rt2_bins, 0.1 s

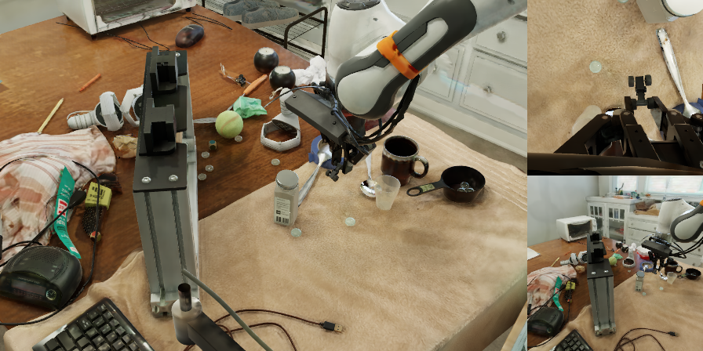R 496 -79 107, 3 -5 -100, 97 -25 5, 24. Camera 33 787 879, 46 -62 -64, -80 -60 0

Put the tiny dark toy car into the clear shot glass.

0 123 125 129 115 131 132 255
